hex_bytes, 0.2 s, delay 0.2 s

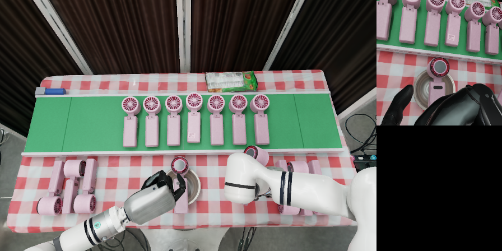R 197 762 134, -45 71 54, 88 45 13, 31, tips -28 98 112, -47 123 133, -42 84 79, -49 82 58, -69 84 49. L -64 651 109, 18 82 54, 97 -25 5, 67, tips 19 86 127, 36 140 141, 40 86 94, 46 86 65, 62 90 52. Camera 889, 0 93 37, 100 0 0

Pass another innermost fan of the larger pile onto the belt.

8036808DAAD28C3A21EB68008008008008008008008008008008008008008008007FB8CF78D7CDAB8A604A0800800800800800800800800800800800800800800800
